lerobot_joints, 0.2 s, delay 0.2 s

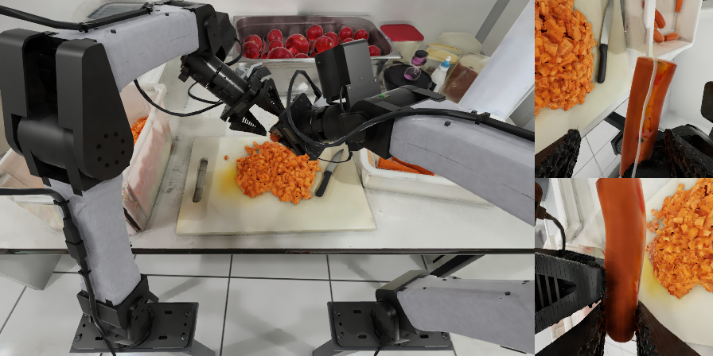R joints 26 71 54 -24 -16 64, 307 -30 201, 54 56 -63, -27 -60 -76, 23. L joints -19 113 102 -70 49 -10, 340 -17 198, -15 -75 -65, -15 -63 76, 67. Camera -82 -2 562, 61 -1 -79, -1 -100 1
{"right_j1.pos": 25.9, "right_j2.pos": 70.8, "right_j3.pos": 53.5, "right_j4.pos": -23.7, "right_j5.pos": -16.1, "right_j6.pos": 64.2, "right_grip.pos": 25, "left_j1.pos": -18.6, "left_j2.pos": 112.8, "left_j3.pos": 102.1, "left_j4.pos": -70.3, "left_j5.pos": 49.1, "left_j6.pos": -10.5, "left_grip.pos": 71}

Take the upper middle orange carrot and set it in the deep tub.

{"right_j1.pos": 25.9, "right_j2.pos": 70.8, "right_j3.pos": 53.5, "right_j4.pos": -23.7, "right_j5.pos": -16.1, "right_j6.pos": 64.2, "right_grip.pos": 0, "left_j1.pos": -18.6, "left_j2.pos": 111.9, "left_j3.pos": 103.3, "left_j4.pos": -64.9, "left_j5.pos": 49.2, "left_j6.pos": -10.8, "left_grip.pos": 72}
